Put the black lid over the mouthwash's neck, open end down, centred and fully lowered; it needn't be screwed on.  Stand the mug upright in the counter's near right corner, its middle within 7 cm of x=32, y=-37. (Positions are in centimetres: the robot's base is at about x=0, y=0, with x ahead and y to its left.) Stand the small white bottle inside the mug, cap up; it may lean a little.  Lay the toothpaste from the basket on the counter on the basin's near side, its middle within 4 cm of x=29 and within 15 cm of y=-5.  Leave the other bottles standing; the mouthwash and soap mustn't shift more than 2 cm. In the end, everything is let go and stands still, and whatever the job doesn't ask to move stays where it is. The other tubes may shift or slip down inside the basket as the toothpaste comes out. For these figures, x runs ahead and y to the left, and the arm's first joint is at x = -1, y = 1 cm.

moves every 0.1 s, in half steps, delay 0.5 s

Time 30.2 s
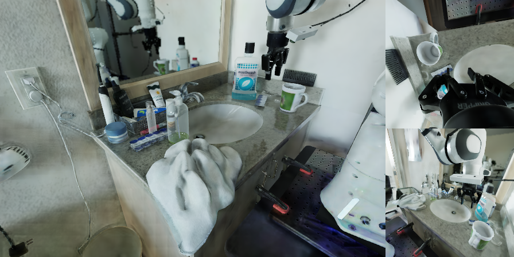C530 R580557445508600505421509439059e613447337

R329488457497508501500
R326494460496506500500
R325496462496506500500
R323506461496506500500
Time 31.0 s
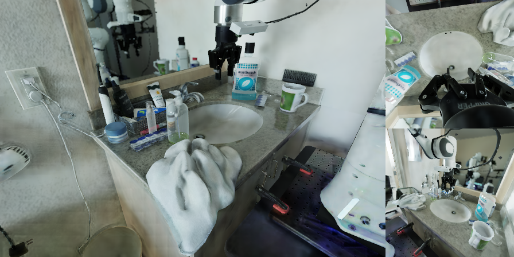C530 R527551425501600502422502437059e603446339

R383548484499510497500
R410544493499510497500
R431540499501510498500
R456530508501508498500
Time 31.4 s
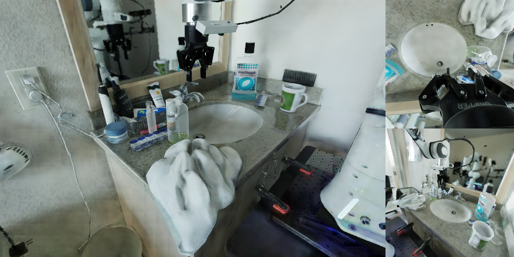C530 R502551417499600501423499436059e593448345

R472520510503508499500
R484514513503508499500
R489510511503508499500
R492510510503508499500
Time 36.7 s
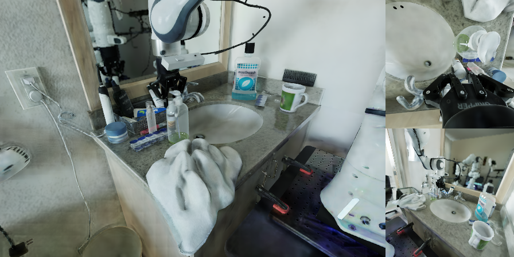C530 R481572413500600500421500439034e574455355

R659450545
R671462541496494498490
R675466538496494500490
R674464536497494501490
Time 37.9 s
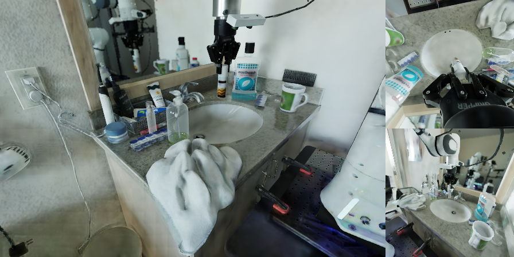C530 R533546431501600501418501442034e603446340

R662476544497492503490
R661482545497492501490
R659486549497492501490
R647490548497492501490
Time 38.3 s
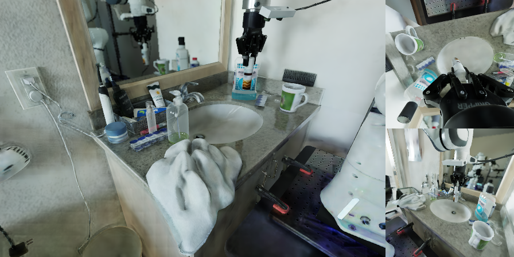C530 R558541439501600501418502442034e611446334

R635490550497492501490
R614492548498492499490
R597496549498492499490
R573498543497492497490
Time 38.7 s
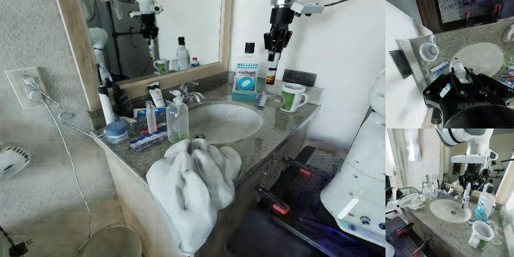C530 R584539445501600501418501442034e616447331

R557498541497492497490
R535496536497492497490
R520494530499492497490
R513494527498492499490
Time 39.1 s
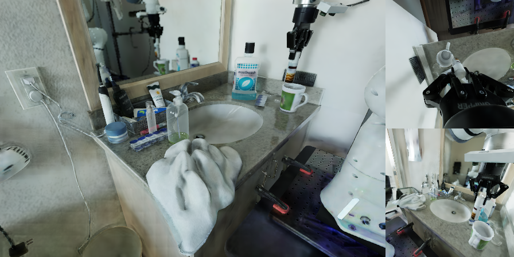C530 R604539449499600501418500442034e618447332

R510492524498494499490
R508492523498494499490
R508492523
R505494519
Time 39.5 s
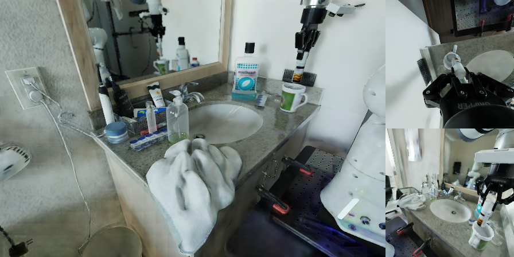C530 R611540452500600500419500442034e617447334

R502496512
R496498505
R493498501
R490500498
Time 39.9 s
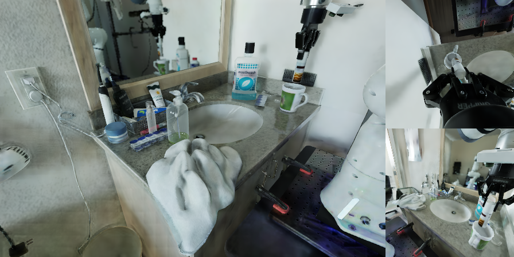C530 R612540453500600501419501441034e617447335

R493500497
R495500496
R497500497
R497500497
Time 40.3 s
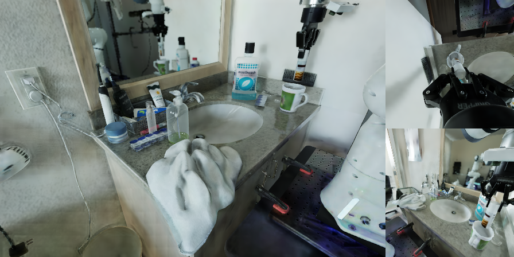C530 R614539455502600500421501439034e616447338

R497498497
hold
hold
hold
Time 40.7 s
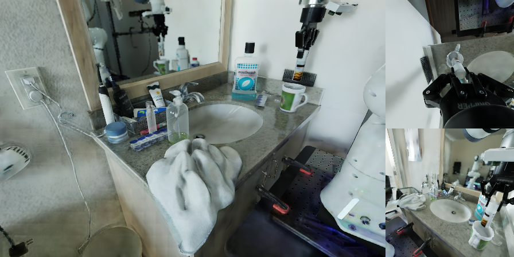C530 R613539455501600499421500439034e615447338

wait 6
R499504497
R501504498
R500524500
R500542500
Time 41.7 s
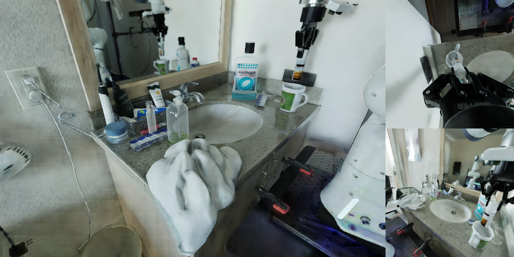C530 R613539455500600500421500439034e616447338

R500574504
R501598513
R503616519
R504622521
R506610522
R506596522
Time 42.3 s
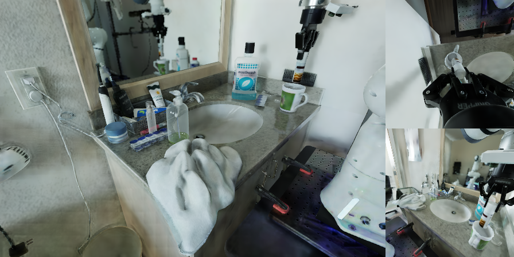C530 R612541454500600498421499439034e616447338

R506574522
R506558522
R507544520
R507538520
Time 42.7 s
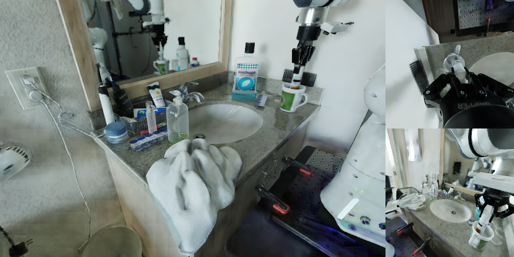C530 R612556453499600498420498440034e614447342

R506528516
R508522512
R508516512
R508512512
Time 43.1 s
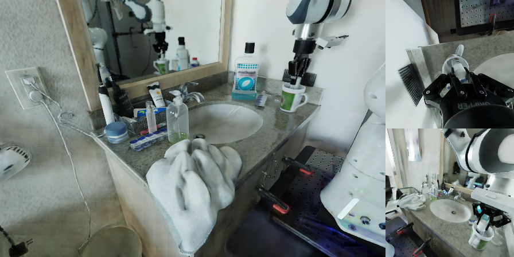C530 R612566454500600498420498440034e611447347

R507510514504498500516
R507510514504498500516
R506508516504498500516
R505510513504498500509
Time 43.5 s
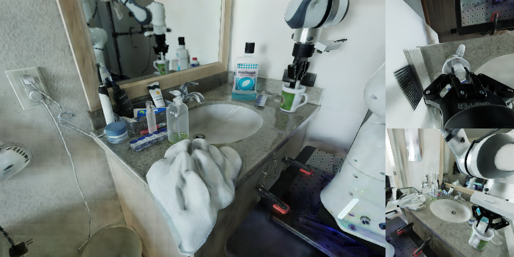C530 R612569454500600498420498440034e610448349

R504510510
R503510508
R502506505
R503504503
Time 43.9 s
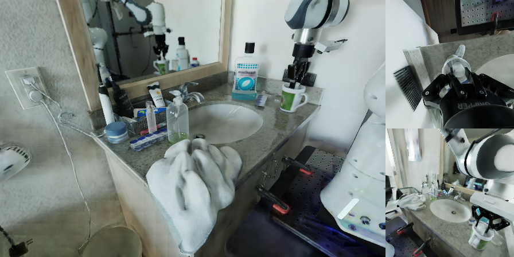C530 R612569454500600498420499440044e610448349

hold
hold
R502496501
R501496503
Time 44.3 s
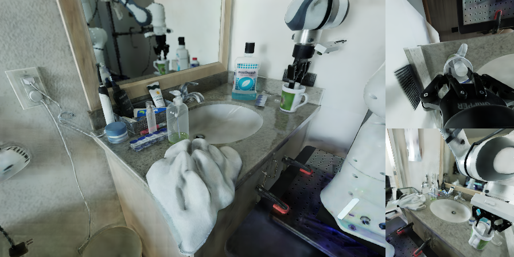C530 R612570455500600500420500440050e610448350

R501496503
R501496503
R501496503
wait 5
R502476496
R502452496
R493424495
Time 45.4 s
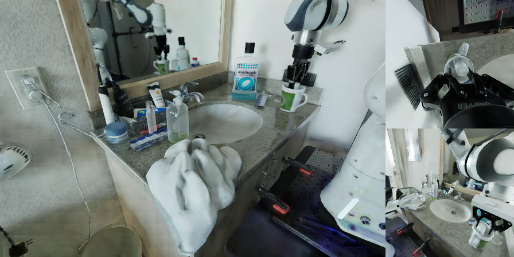C530 R613570456500600500420500440050e609448350

R487402490
R454412481501490498500
R427432472502482494500
R384460462503472493500
R352480455504466491500
R331494449506462492500
R325498447506460492500
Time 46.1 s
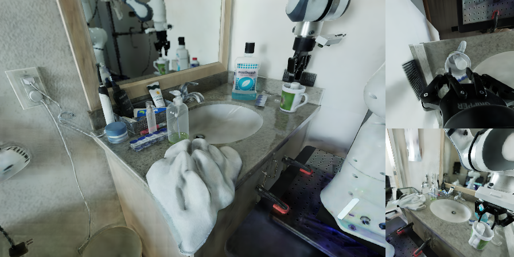C530 R611562457498600500421499439050e611448348

R326498449508460490500
R330496455512460492500
R330498460512462492500
R332500462514462493500
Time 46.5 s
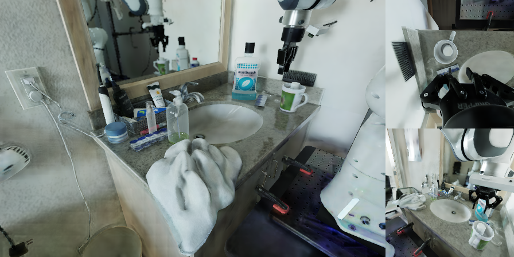C530 R594555455498600502432500427050e611447343

R332502467512462492500
R329502474512460492500
R326502481512460492500
R322502484512460492500
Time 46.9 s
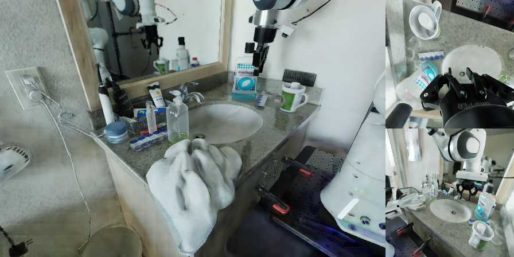C530 R565554449499600504451503413050e608447342

R319504487512458492500
R318504489512456492500
R317510491512454492500
R316514490512454492500
